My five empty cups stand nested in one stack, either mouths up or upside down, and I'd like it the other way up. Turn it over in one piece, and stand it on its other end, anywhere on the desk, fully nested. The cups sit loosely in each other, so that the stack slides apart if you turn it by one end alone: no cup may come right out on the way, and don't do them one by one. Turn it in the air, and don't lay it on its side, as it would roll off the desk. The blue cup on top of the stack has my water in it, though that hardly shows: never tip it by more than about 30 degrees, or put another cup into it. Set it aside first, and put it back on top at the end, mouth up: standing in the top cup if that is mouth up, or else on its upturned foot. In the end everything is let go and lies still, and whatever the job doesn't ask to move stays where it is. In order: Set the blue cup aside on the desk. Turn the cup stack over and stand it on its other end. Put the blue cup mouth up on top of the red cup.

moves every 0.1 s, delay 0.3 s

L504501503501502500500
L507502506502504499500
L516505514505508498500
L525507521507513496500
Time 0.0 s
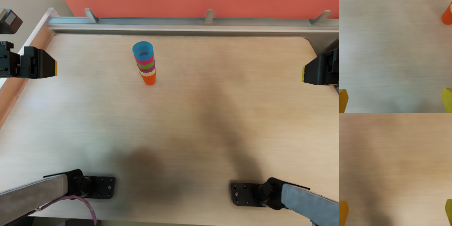C566 R597566305502589545600501494093 L420565313502589546600500494093

L534507527510518495500
L539504531513521494500
L531501526512517495500
L532500527512518494500
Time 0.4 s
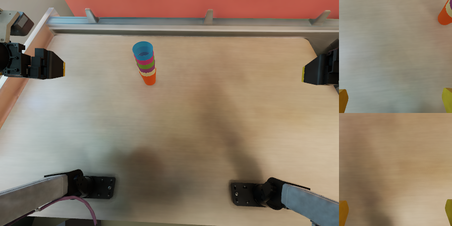C566 R597566305502589545600501494093 L425568317508588548599499486093

L535501530513519494500
L531502525511517494500
L534504527511519494500
L535503530512520494500
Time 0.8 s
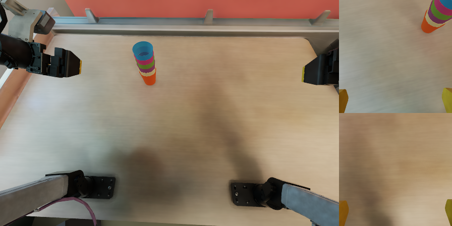C566 R597566305502589545600501494093 L434570324519582553596497471093

L532501525511518495500
L535502527512519494500
L537502528513520493500
L532501524511518494500
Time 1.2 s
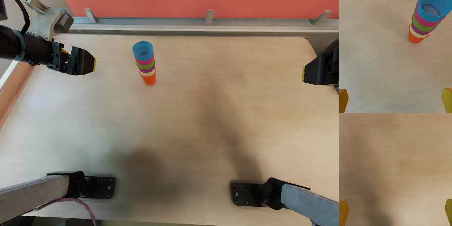C566 R597566305502589545600501494093 L441573330529578555591495459093

L533502524511519494500
L532500523512518494500
L533500521512518494500
L531501519510517495500
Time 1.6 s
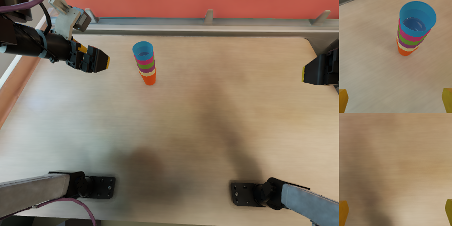C566 R597566305502589545600501494093 L449576337541572556584495446093

L527500516509515495500
L523498513508514496500
L521496511508512496500
L519496509507511496500
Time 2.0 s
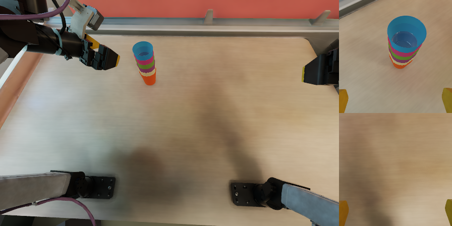C566 R597566305502589545600501494093 L457578344551566555575496434093

L517495508507510497500
L516495507506509497500
L516495507506509497500
L516495507506509496500
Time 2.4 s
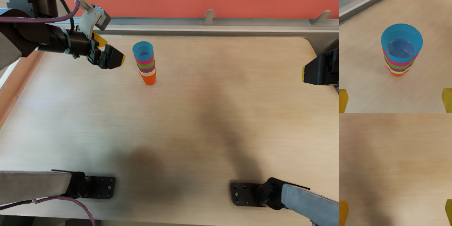C566 R597566305502589545600501494093 L460579346555564554571497430093

L514494506506508497500
L511493504505507497500
L510493502504506498500
L509494501504506498500
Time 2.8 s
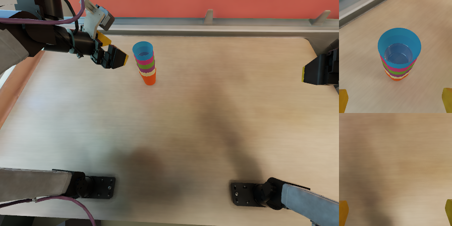C566 R597566305502589545600501494093 L462580348558562553568498427093

L509494502504505498500
L509494502503505498500
L508495501503504498500
L505495501502503498500
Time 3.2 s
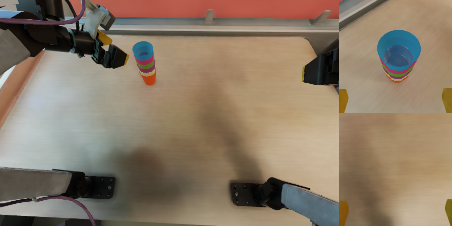C566 R597566305502589545600501494093 L463580348559561553567499426093

L502494501
L501496501
L500497501
L499497501
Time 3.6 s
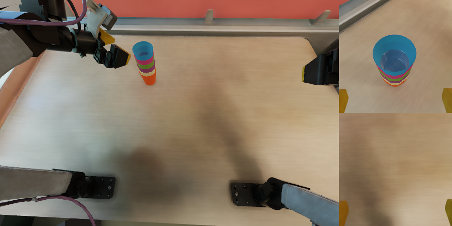C566 R597566305502589545600501494093 L465579348562559551564499423093

L499498501
L499498501
L499498501
hold
hold
